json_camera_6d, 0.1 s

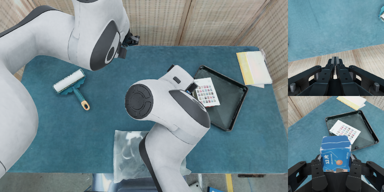R 130 -10 630, 43 -6 90, 67 69 -28, 46. L -71 -190 621, 7 0 100, -97 -22 7, 1. Camera 863, 1 -37 -93
{"right": {"position": [0.130, -0.010, 0.630], "rotation": [0.600, -0.725, -0.339, 0.673, 0.686, -0.275], "gripper": 0.046}, "left": {"position": [-0.071, -0.190, 0.621], "rotation": [-0.220, 0.975, 0.017, -0.973, -0.221, 0.072], "gripper": 0.001}}

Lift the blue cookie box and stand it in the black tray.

{"right": {"position": [0.123, -0.034, 0.620], "rotation": [0.458, -0.711, -0.533, 0.719, 0.649, -0.248], "gripper": 0.046}, "left": {"position": [-0.071, -0.190, 0.621], "rotation": [-0.220, 0.975, 0.019, -0.973, -0.221, 0.072], "gripper": 0.000}}
